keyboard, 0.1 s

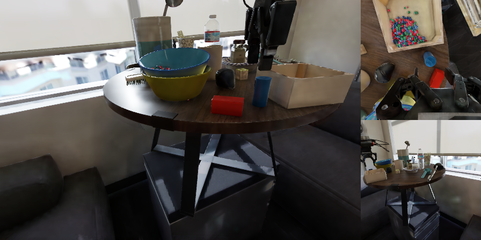R 151 72 360, 1 100 1, -2 1 -100, 64. Camera 162, -2 47 88, 100 5 0

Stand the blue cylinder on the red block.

> d2 f1 w1 q1
